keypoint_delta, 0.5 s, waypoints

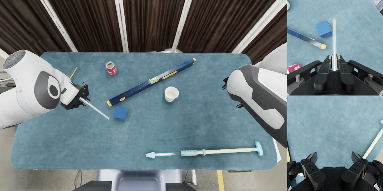R 381 627 229, -1 100 0, 48 0 -88, 85. L -259 668 220, 25 97 -4, -60 12 -80, 11. Camera 853, 1 94 35, 100 -1 0

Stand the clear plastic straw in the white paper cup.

R556476460502500496499500504 L645456510449507551466503546
